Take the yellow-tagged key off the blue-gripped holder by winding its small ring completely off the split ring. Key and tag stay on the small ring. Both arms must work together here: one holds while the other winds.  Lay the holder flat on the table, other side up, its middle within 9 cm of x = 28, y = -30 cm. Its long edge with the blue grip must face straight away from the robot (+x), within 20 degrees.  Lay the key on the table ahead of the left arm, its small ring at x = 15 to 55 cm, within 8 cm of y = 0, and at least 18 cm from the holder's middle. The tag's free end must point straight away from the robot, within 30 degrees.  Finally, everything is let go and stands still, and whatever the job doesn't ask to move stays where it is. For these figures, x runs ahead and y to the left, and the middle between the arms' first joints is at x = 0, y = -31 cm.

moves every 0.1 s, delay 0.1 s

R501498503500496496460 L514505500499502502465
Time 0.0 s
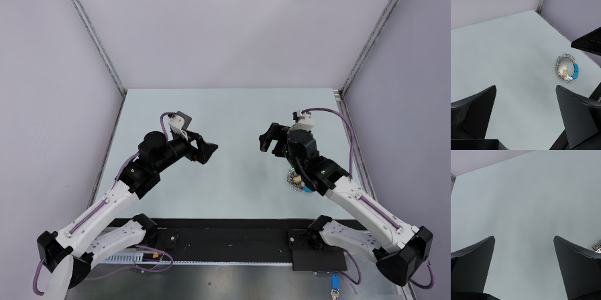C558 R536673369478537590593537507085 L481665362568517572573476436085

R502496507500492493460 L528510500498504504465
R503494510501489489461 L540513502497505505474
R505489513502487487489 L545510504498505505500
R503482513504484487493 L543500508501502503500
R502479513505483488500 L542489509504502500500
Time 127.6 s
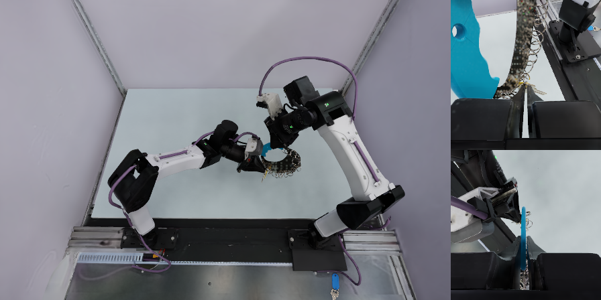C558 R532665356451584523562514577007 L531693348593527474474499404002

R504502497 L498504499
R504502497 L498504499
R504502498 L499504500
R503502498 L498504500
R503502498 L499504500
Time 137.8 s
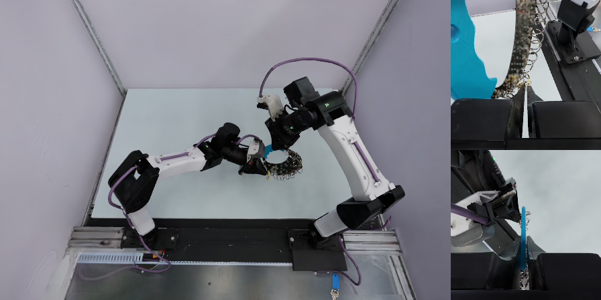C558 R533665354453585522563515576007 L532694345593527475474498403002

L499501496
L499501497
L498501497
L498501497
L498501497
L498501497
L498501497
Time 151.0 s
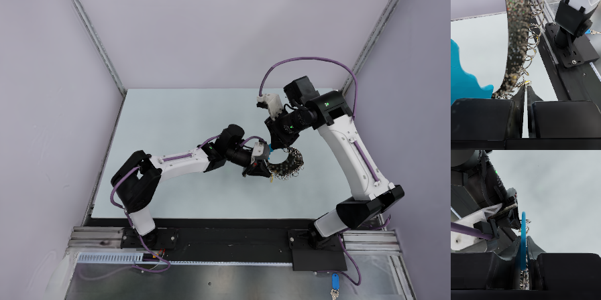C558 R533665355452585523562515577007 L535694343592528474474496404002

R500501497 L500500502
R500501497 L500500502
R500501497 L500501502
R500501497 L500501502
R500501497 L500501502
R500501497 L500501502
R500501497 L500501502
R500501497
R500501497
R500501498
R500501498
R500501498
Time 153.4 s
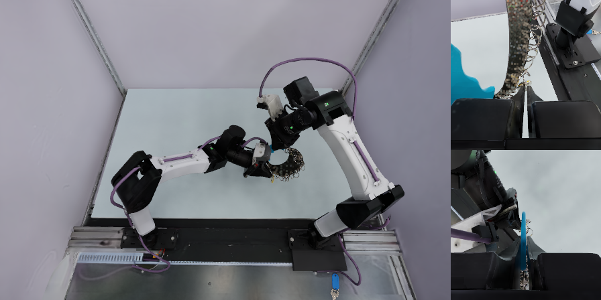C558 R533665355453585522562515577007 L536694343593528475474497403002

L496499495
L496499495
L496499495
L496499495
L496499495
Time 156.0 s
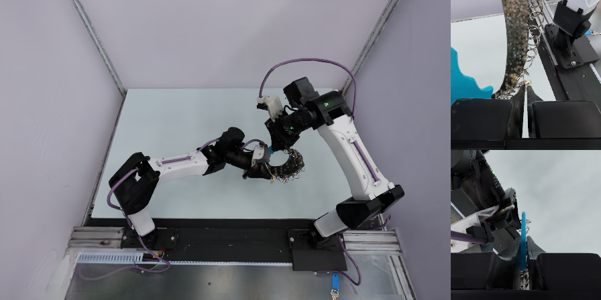C558 R533665354452585520562517577007 L536694341593528475475498403002

R499498503 L501505498
R499498503 L501505498
R499498503 L501505498
R499498503 L501505498
R499498503 L501505498
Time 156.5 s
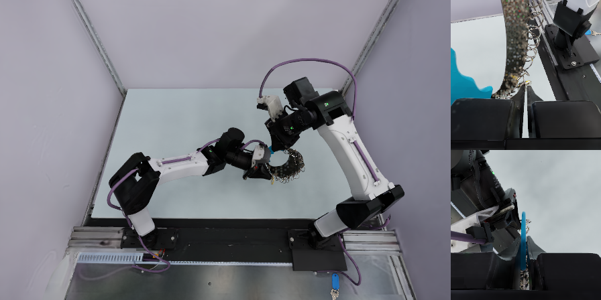C558 R533666354452586520562517577007 L536694341593527475475498403002

R499498503 L500505498
R499498503 L500504499
R499498503 L500504499
R499498503 L500504499
R499498503 L500503499
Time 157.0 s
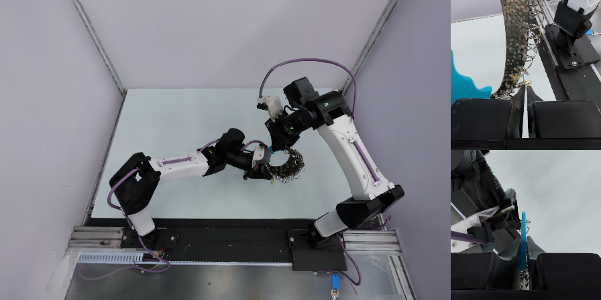C558 R533666354452586520562517576007 L536694341593527475475498403002

R499498503 L500502498
R499498502
R499499502
R499499502
R499499502
R499499502
R499499502
R499499502
R499499502
R499499502
R499499502 L499501497
R499499502 L498501496
R499499502 L497501496
R499499502 L496501495
R499499502 L496500495
R499499502 L495500495
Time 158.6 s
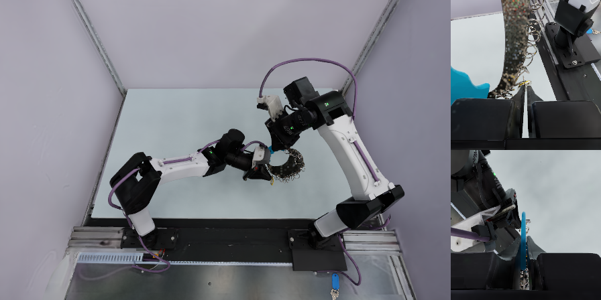C558 R533665354452586520562517577007 L536696341593528476475498403002

R499499502 L496499495
R499499502 L496498495
R499499502 L496498495
R499499502 L496498495
R499499502 L496498495
R499499502 L496498495
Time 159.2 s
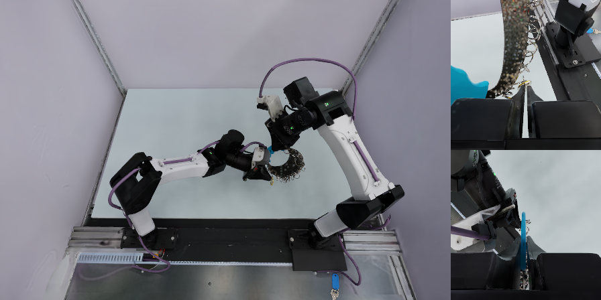C558 R533665354452585520562517577007 L536696341593528476475498403002

R499500502 L496498495
R499500502 L498498496
R500500502 L498499497
R500500503 L499500498
R501500503
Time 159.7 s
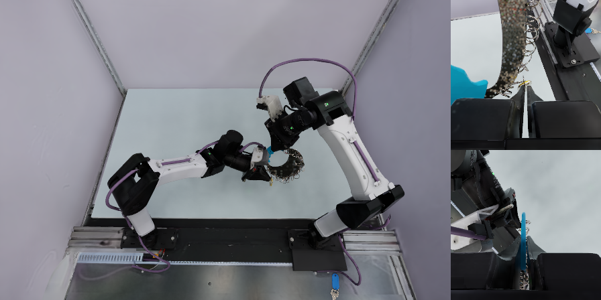C558 R533665353452585520562517577007 L535695340593528476475498403002

R501500503
R501500503
R501500503
R501500503
R501500503 L498500498
R501500503 L497501497
R501500503 L494501497
R501500503 L493503497
R501500503 L494503497
R501500503 L495503498
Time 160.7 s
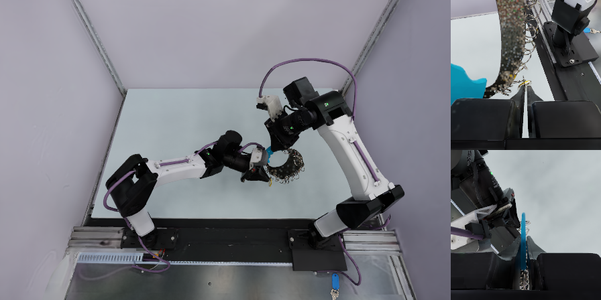C558 R532665353451585519562518577007 L534695339593528476476498403002

R502500503 L497503499
R502500504 L497503499
R502500504 L497503499
R502500503 L497503500
R502500503 L497503499
R502500503 L498503500
R502500503 L498503500
R502500503 L498503500
R501500503 L498503499
R502500503 L498502499
R501500503 L498502499
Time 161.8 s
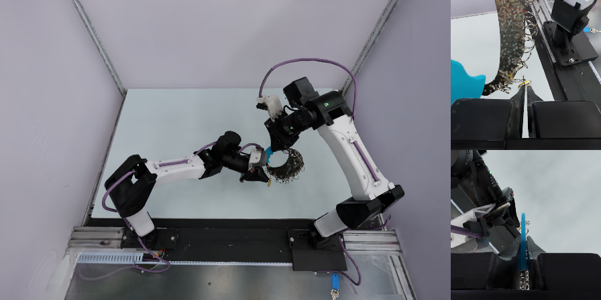C558 R532665353451585519562518577007 L533695339593528476476498403002

R501500503 L499502499
R501500503 L499502499
R501500503 L499501498
R501500503 L499501498
R501500503 L499501498
R501500503 L499501498
R500500503 L499501498
R500500502 L499501498
R500500502 L499501498
R500500502 L500501498
R500500502 L500501497
R500500502 L500501497
R500500502 L501501499
L502501501
R500500502 L504501503
L505501505
L507501506
L510501506
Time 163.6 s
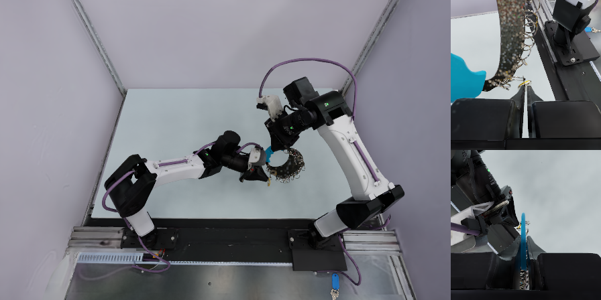C558 R533665354452585520562517577007 L533696340593528477476498403002

L511501506
L512500506
R498499499 L512499505
R497499498 L513499505
R496499498 L513499504
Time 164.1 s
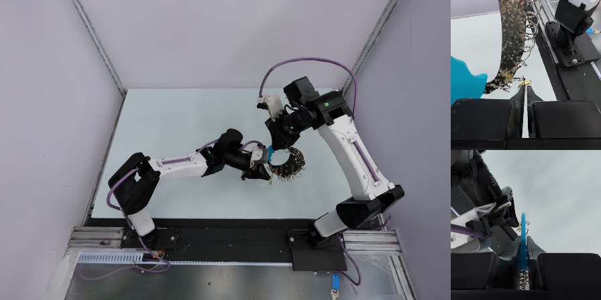C558 R534665355453586522562514577007 L535696341593528476476497403002

R496499497 L514499504
R496499497 L513498503
R496499497 L512498503
R496499496 L511498502
R496499496 L511498502
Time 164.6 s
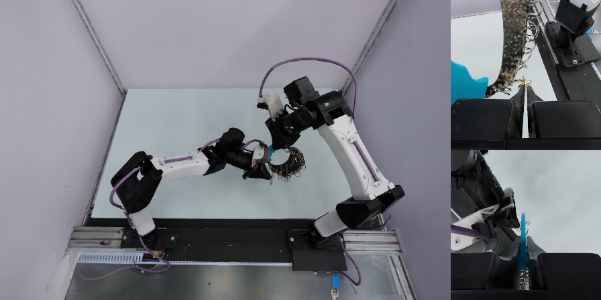C558 R534665355454586522563514577007 L536696342593528475475496403002

R496499497 L511498502
R496499497 L511498502
R497499497 L509498503
R497500497 L506498502
R497500497 L503498503
R497500497 L502498503
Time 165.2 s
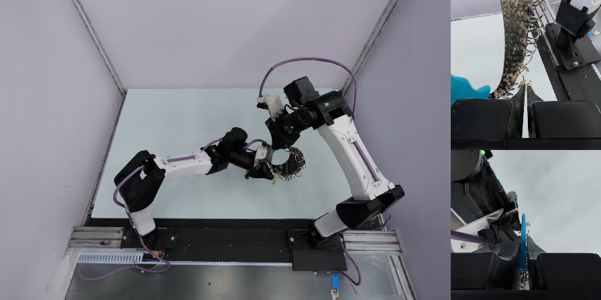C558 R534665355453586522562514577007 L538696342592528474474497403002

R497500497 L502498503
R498500497 L501499503
R498500497 L501499503
R498500498 L501499503
R498500498 L501499503
R499500498 L501499503
R499500498 L501499503
R499500498 L501499503
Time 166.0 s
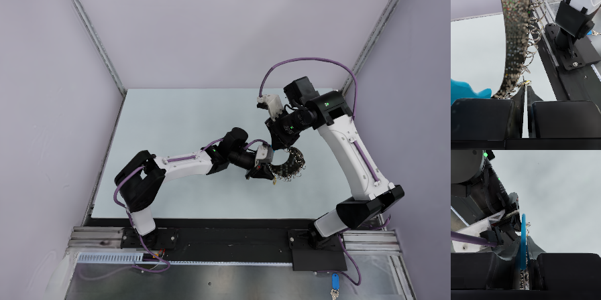C558 R533665355453585522562515577007 L538696342592528474474496404002

L501499503
L501499503
L500499503
L501499503
L501499503
L500499502
L500499502
L500499502
R500500498
R500501498
R500501498
hold
R500501498
R500501498
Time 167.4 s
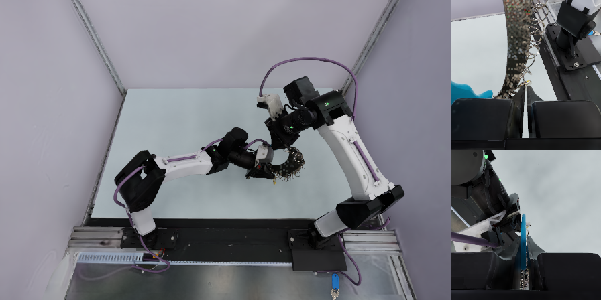C558 R533665355452585522562515577007 L538696342593528475474497403002

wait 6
L500499499
L501499497
L501498495
L501498493
L501498494
L500498494
L499497495
L499497495
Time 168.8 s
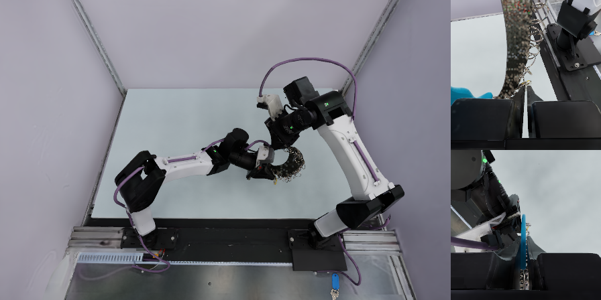C558 R533665355452585522562515577007 L539696342593528475475497403002

L499498495
L499498495
L499498495
L498497496
L498497497
L498498498
L498499499
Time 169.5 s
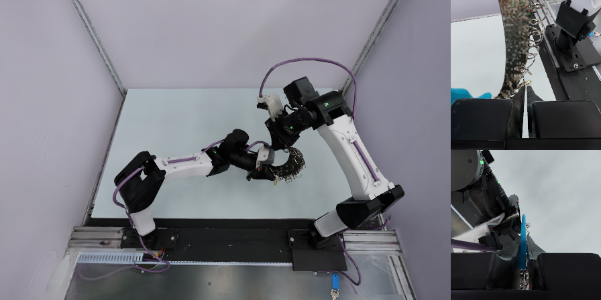C558 R533665354452585521563516576007 L539695341593528475475498403002

L499499499
hold
L499499499
L499498498
L498497498
L498496497
L498496497
L498496497
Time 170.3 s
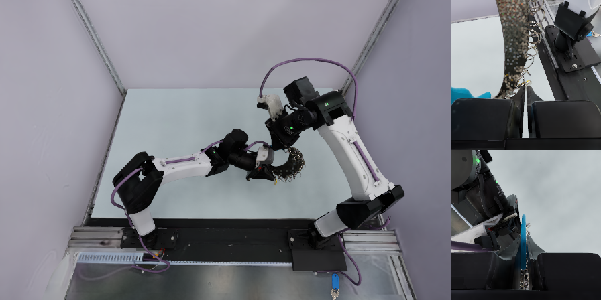C558 R533665354452585521562516576007 L538694340593528475475498403002

L499496497
L499496497
L499497497
R501500502 L500497497
R501500502 L500497498
